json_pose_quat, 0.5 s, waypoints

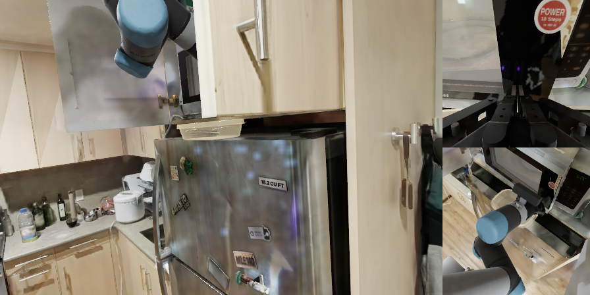R 720 -34 106, 87 2 -50, 2 -100 0, 1. Camera 228 -558 -29, 62 78 -10, 77 -63 -8
{"arm": {"position": [0.720, -0.034, 0.106], "rotation": [0.005, -0.866, -0.011, -0.500], "gripper": 0.001}}

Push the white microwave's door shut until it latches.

{"arm": {"position": [0.770, -0.036, 0.105], "rotation": [0.012, -0.866, -0.023, -0.500], "gripper": 0.000}}
